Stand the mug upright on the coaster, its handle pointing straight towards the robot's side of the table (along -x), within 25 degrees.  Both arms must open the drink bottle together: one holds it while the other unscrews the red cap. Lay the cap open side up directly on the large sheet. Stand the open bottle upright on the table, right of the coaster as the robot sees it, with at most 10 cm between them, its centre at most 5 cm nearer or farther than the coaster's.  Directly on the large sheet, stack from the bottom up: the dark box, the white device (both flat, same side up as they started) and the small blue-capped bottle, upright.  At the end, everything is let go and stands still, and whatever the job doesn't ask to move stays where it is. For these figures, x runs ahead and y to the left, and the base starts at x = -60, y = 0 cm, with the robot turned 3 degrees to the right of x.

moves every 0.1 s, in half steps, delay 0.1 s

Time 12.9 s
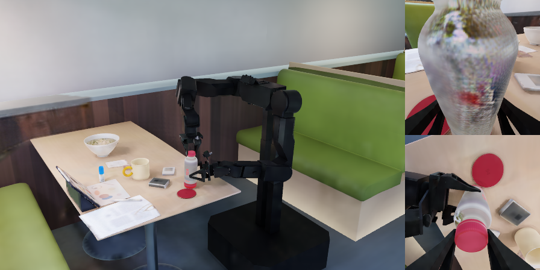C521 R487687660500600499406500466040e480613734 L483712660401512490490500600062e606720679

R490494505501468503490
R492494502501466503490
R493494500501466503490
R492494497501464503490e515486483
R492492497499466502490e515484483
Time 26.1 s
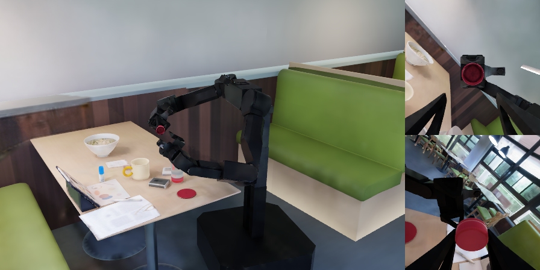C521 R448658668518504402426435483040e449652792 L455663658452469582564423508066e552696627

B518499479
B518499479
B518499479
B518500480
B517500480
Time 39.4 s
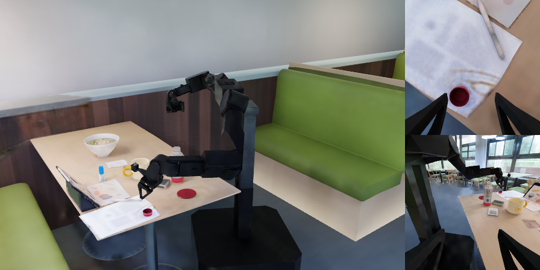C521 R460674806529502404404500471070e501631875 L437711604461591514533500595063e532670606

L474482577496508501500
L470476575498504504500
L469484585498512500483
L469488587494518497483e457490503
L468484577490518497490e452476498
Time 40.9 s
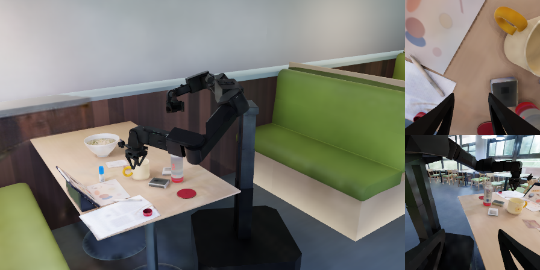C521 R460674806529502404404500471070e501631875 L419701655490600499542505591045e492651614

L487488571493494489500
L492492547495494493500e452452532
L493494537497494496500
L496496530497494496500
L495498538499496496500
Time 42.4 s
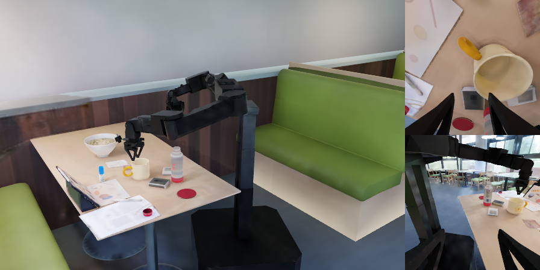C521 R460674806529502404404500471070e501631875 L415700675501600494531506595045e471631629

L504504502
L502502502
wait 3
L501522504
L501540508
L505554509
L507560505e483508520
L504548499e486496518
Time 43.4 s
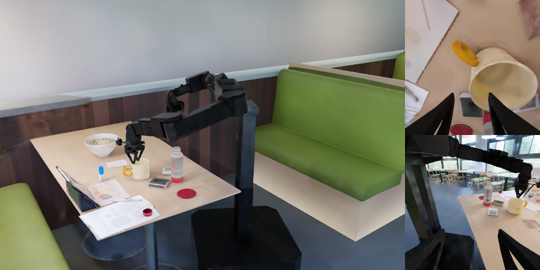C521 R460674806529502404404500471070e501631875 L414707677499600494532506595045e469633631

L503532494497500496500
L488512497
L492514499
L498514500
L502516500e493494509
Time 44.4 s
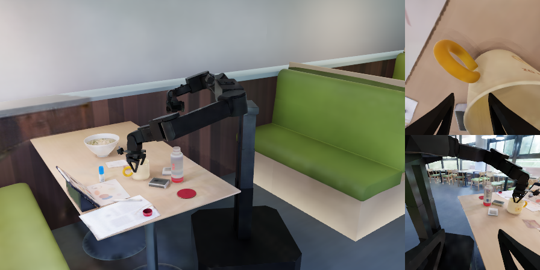C521 R460674806529502404404500471070e501631875 L416717676502600493532506595045e467633634

L494492501
L498496502500498500460
L500498502500500500460
L498498502500500500469
L500498500500500500489
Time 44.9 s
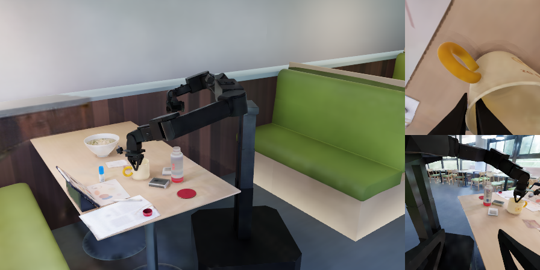C521 R460674806529502404404500471070e501631875 L415716676501600493532506595008e467633634

L500498500500500500495
L500498500500500500495
L500498500500500500495
L500482500
L500466500
L498460500
L502462500
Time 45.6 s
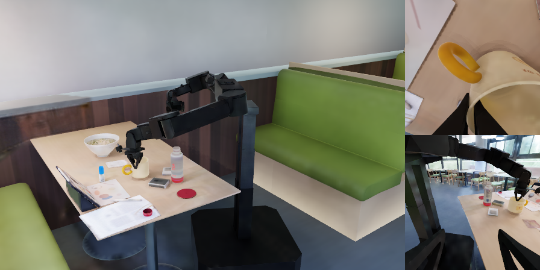C521 R460674806529502404404500471070e501631875 L414712676501600492532507595006e467631634

L504480499
L504492497e502486496
L505500493e502490496
L503500488
L505502491
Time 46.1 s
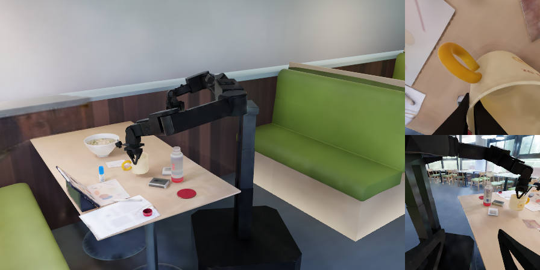C521 R460674806529502404404500471070e501631875 L414708678501600493532506595006e467628634

L505502491
L505502493
L503502492
L503500494
L502500496
hold
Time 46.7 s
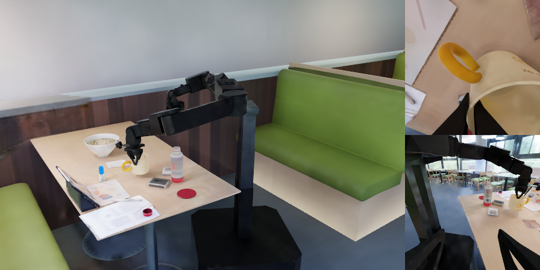C521 R460674806529502404404500471070e501631875 L415709677501600493532506595006e467627634

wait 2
L501484488500508500495
L503466476500516500495
L506460450500524502495
L510466435500532504495
L521482430498532500495
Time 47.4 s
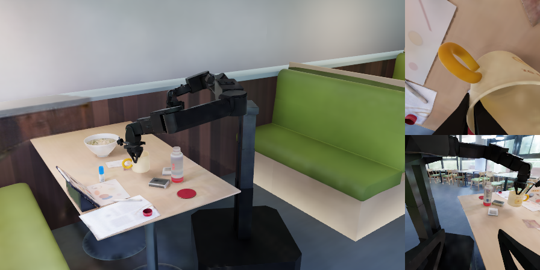C521 R460674806528502404404500472070e502631875 L416703672500600494546505588006e471624629

L522488434498534500495e538470466
L521490446500538502495e531470474
L519490446498536502495
L522496452498536500495
L519498458498536500495
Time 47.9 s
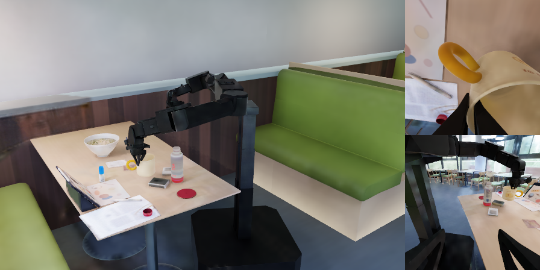C521 R460674806529502404404500471070e502631875 L422701658498600495574505567006e481618620

L519494462500534502495
L515494462498534502495
L519496464498534502495
L518496468500536502495e525506481
L520494470500536500495e527508479
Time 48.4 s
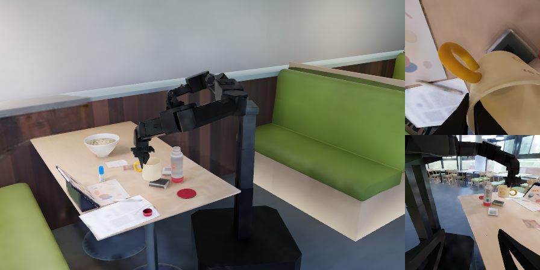C521 R460674806529502404404500471070e502631875 L429701650496600495594505535006e487617616

L517496476502532502495
L523506481500534500495
L526506483502536498495
L526504487502538498495
L527504491502536500495
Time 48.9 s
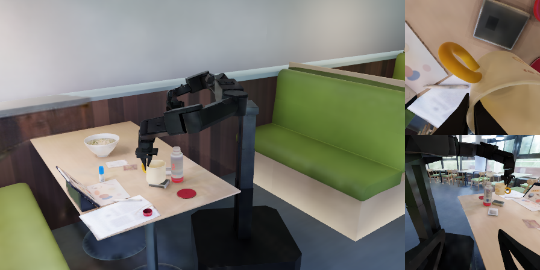C521 R460674806529502404404500471070e502631875 L434700644494600496600506501006e493617611

L531506496502538500495
L533504496502538498495
L532504500502538498495
L530502502502538500495
L533504506504540499495
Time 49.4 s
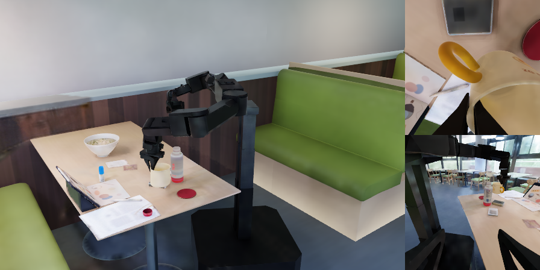C521 R460674806529502404404500471070e502631875 L441701640493600498594506466006e499620608

L535504508504540499495
L539502513504540499495
L543502511502540498495e519472494
L545504510500542496495e518462498
L540498503496542498495
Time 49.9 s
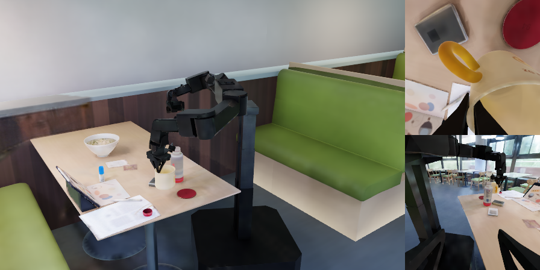C521 R460674806529502404404500471070e502631875 L449702640493600502576507436006e505620605

L543500509500540498495
L545504508500540498495
L547502508500538498495
L545502508498540498495
L547500512500540498495
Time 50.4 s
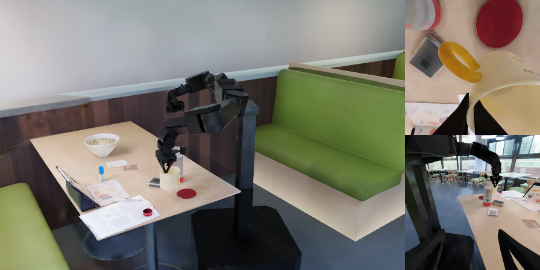C521 R460674806529502404404500471070e502631875 L458702641494600504548506412006e512615603

L547500514500538500495e544518483
L550502516500538500495e551528482
L559510527506538497495
L565510530502540496495
L569510529500538496495
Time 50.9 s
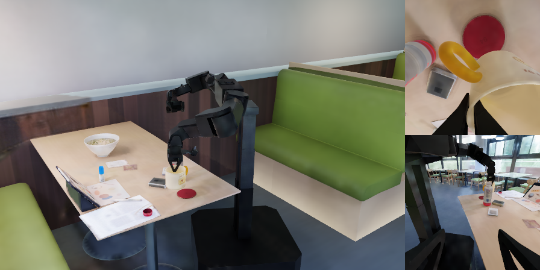C521 R460674806529502404404500471070e502631875 L469702644495600506513506401006e522617600

L564508534500538498495e539524491
L556510533502532500495e533528492
L543514529504518497495
L528518518500512498495
L517528512500512500495
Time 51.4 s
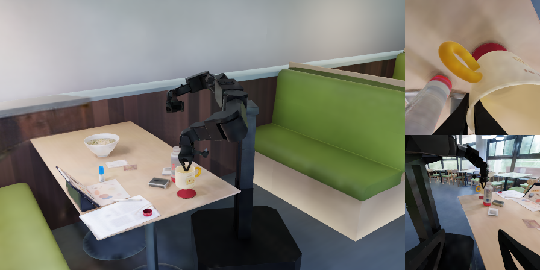C521 R460674806529502404404500471070e501631875 L481704650497600507488506401006e529621598

L521526513501510494495
L511524505499504496495e492520499
L501524504e492522499
L501524506
L496514503
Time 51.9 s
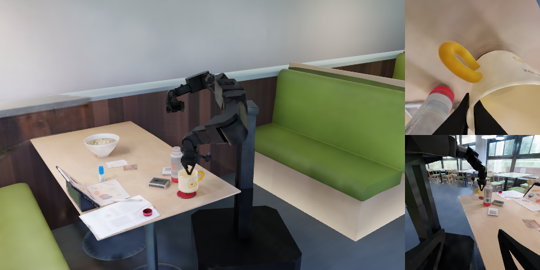C521 R460674806529502404404500471070e501631875 L485710651499600507484507402006e528624598

L494514501
L492518503
L494522501
L496520503
L498518502
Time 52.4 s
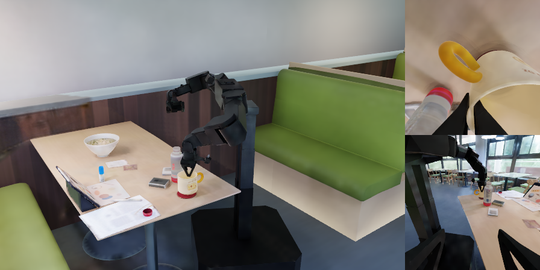C521 R460674806529502404404500471070e501631875 L484712651498600507484507401006e527625598

L500514502
L498510502
L498508502
L498508502
L498508504
L498508502
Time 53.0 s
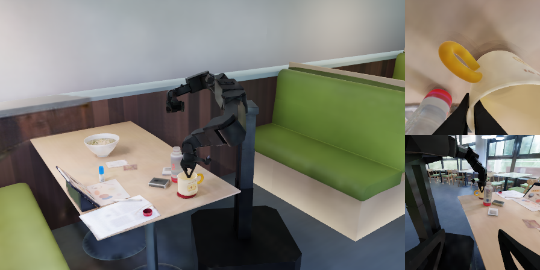C521 R460674806529502404404500471070e501631875 L484713651498600507484506401006e526625598

L498504502500502500540
L500502500500500500540
L502502500500500498532
L502500502500500498511
L500500500
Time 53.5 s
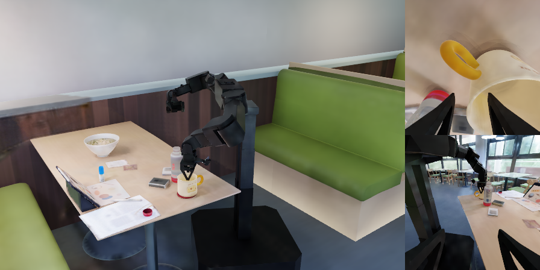C521 R460674806529502404404500471070e501631875 L484714651498600507483506402044e525626598

hold
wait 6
L500478500
L500458500
L492436501501500506500
L490422501501500508500
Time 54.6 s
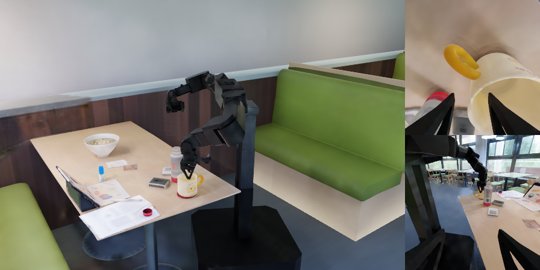C521 R460674806529502404404500471070e501631875 L485711651502600506483506402044e526625598

L478432497501500506500
L462444495503500506500
L441458487501496506500
L426466481497492506500
L415474485496486500500
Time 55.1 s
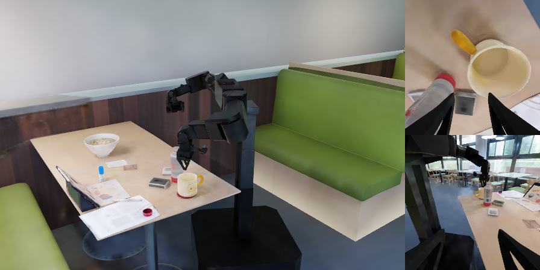C521 R460674806529502404404500471070e501631875 L479699650502600507484507402044e529622598

L414480491497480494500
L414486493498480488540
L414488497498484484540
L411492499497490479533
L413496503499494476514
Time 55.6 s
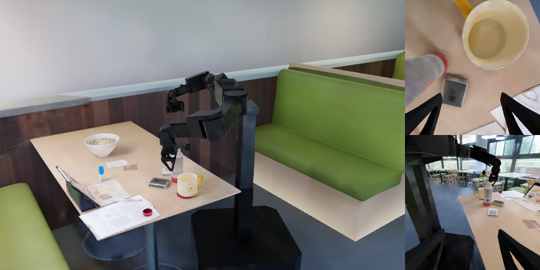C521 R460674805529502404404500471070e501631875 L463698649517598506498506400082e510621603

L416502510497500473505
L420508510496504471500
L431520519496512471500e387480578
L437528522493514473500e388480589
L443526521484522480500
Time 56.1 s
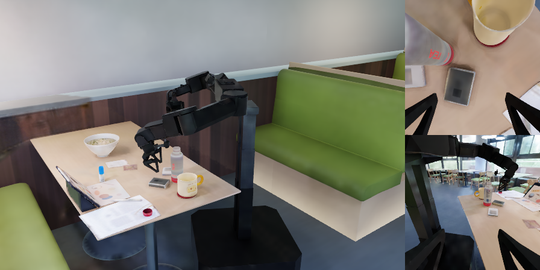C521 R460674805529502404404500471070e501631875 L447702654544590503492507401090e485620617

L448522530487522488500
L471518521493514491500
L486520514495508493500
L488518513494508497500
L494520519494510497500
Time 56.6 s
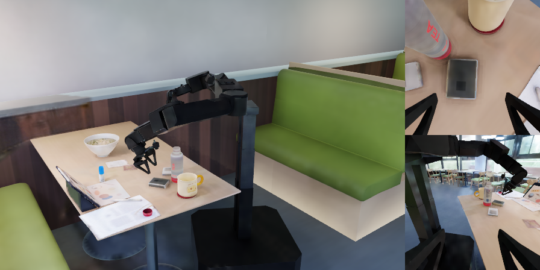C521 R460674806529502404404500471070e502631875 L438708661552585490478502402090e468620633

L497518522496510498500
L497512512498506498500
L498512504e488498517
L501512504e490498515
L503508506
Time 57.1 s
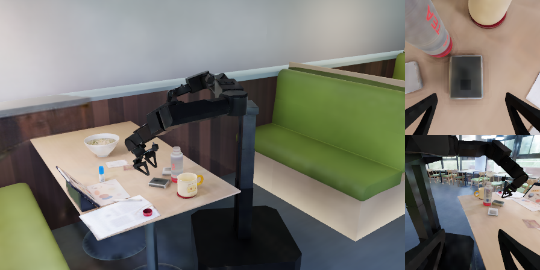C521 R460674806528502404404500472070e502631875 L438712664553584485473501404090e465622638

L499506510
L503510510
L503510508
L501504504
hold
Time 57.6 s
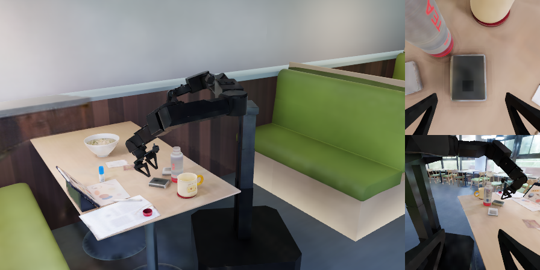C521 R460674806528502404404500472070e502631875 L438714665553583485472500404090e464623639

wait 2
L512516503
L522532505498502502500
L532542502
L536542502
L527534497
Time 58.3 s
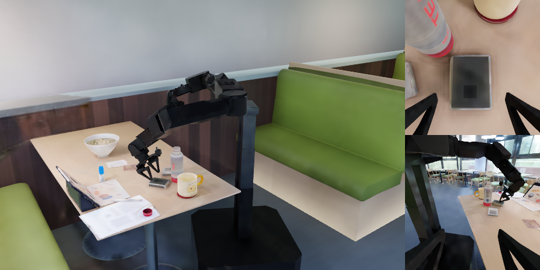C521 R460674806528502404404500472070e502631875 L441720666552584485473499404090e463626639

L523528493
L517522490e510524483
L515518492e512524483
L515512496
L507504491
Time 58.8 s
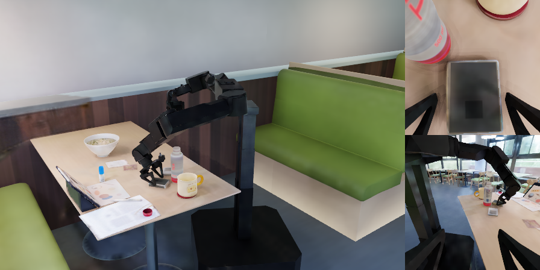C521 R460674806528502404404500472070e502631875 L445727666553583483471499404090e463632639

L503500492
L503500492
L503498492
L503498492
L503498492
L503498492
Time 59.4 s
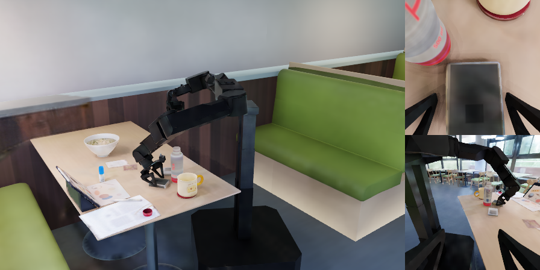C521 R460674806528502404404500472070e502631875 L446728666553583483471499404090e464632638

L503498494502498500464
L500498498500500500464
L500498500500500500477
L500498500500500500486
L500498500500500500486
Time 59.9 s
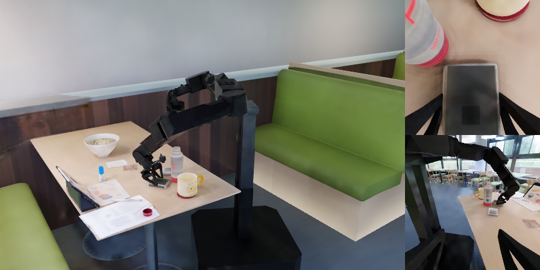C521 R460674806528502404404500472070e502631875 L446728665553584484472499404069e464632637

L500498500500500500486
L496484501
L492468503
L488460502
L480454502
L484468500
L490482501
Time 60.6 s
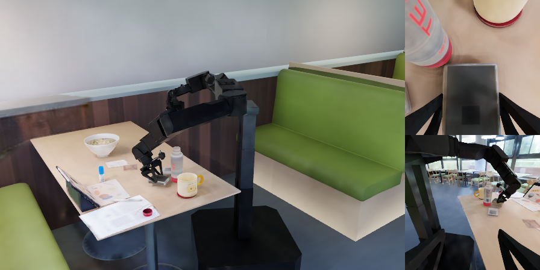C521 R460674806528502404404500472070e502631875 L445723665553583483471499404069e465630637

L494488499
L494488499
L494488499
L494488499
L494490499
L496494500
hold
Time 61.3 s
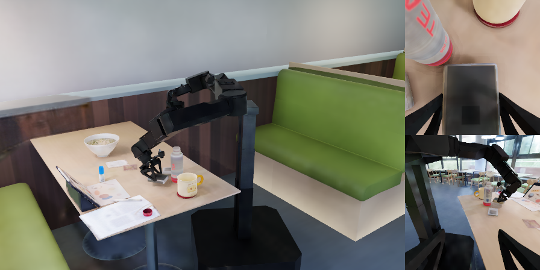C521 R460674806528502404404500472070e502631875 L445721665552584483471499404069e465628636

hold
L496484487500488500490
L491472477500478500490
L485472456500468502490
L487478446500462502490
L489488438498458502490
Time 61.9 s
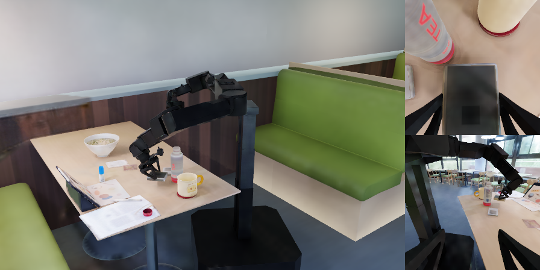C521 R460674806528502404404500472070e502631875 L444717661555583493487500401069e468626633

L489492442498458502490
L488494452500460502490
L489498456500460502490
L493502459498460502490
L495504461498460500490e514500486
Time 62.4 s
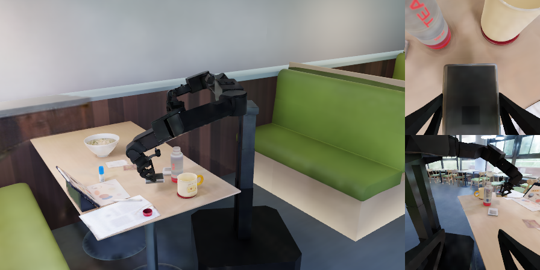C521 R460674806528502404404500472070e502631875 L442714650553584513523500403069e475625625

L496506465500460498490e514502488
L497508459496462498490
L499508460498460500490
L498508464498460500490
L502512468498460498490
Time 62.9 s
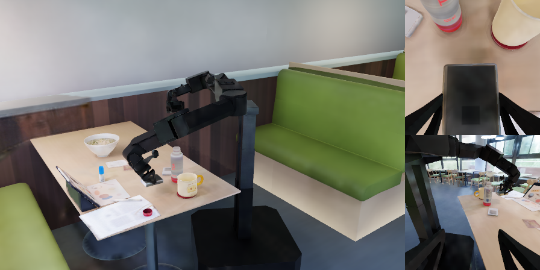C521 R460674806528502404404500472070e502631875 L440713642545584530556500417069e479625621

L500512470498460498490
L500510470500460498490
L500510470500460498490
L500512468498460498490
L500510470498460498490
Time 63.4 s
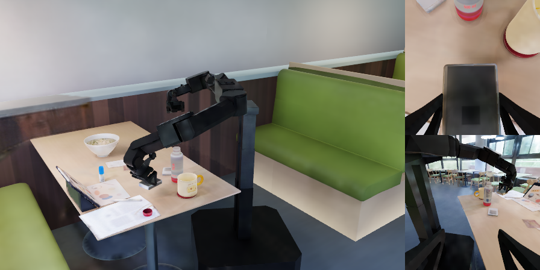C521 R460674806528502404404500472070e502631875 L439713636532584544581500442069e484627616

L500510470500460500490
L500510470500460500490e520506486
L502512468500460498490e520508486
L500510464497462496490
L498508466498460498490
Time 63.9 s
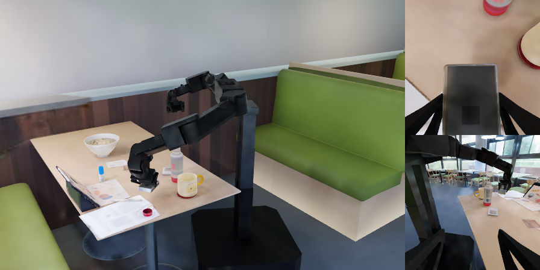C521 R460674806528502404404500472070e502631875 L438713630515583553596500473069e489629612

L500512468498460498490
L500512470500460498490
L500512468500460498490
L500512466500460498490
L500512464498460498490
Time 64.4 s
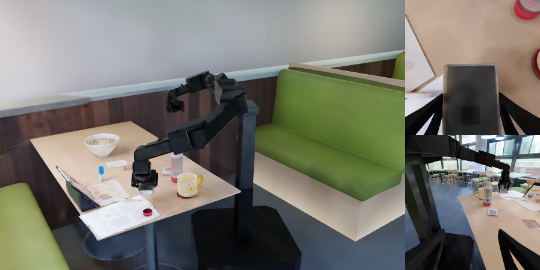C521 R460674806528502404404500472070e502631875 L435713625496583555600500508069e497633608

L501512462498460498490
L500512464500460498490
L501514460500458498490
L503516458499460496490e528500489
L505516458499460496490e526496489
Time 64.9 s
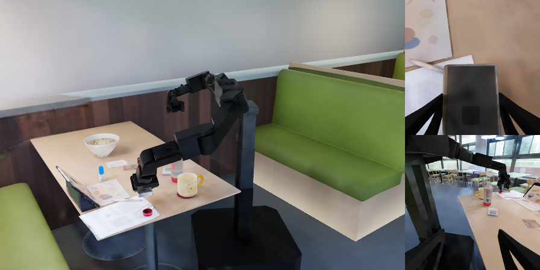C521 R460674806528502404404500472070e502631875 L432712618475582551590501543069e505637604

L509522457495462491490
L505516458497464494490
L504522466499466494490
L502524468501464494490
L498522466499464494490
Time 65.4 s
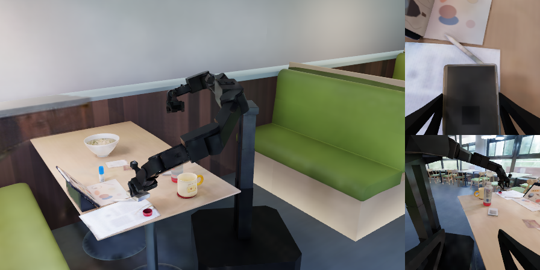C521 R460674806528502404404500472070e502631875 L428712608459582539569500573069e510636602

L488522466499466494490
L479522471499466494490
L469528490499468494490
L462536515500472496490
L469548537502482496490
